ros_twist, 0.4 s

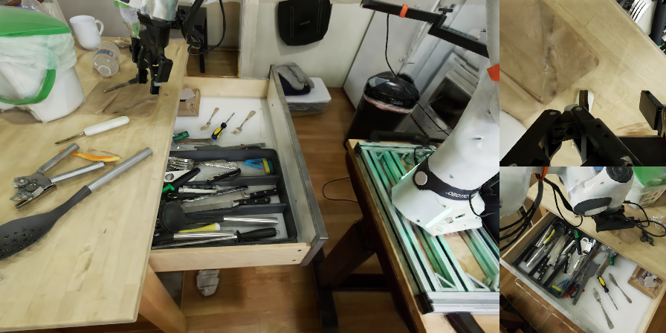R 738 -216 101, 27 19 -94, -71 70 -6, 52. Camera 499 358 457, -6 -66 -75, -100 0 7

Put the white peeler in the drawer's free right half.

twist: {linear: {x: 0.114, y: 0.086, z: 0.010}, angular: {x: 0.03, y: -0.09, z: -0.12}}
gripper: {position: 0.051}
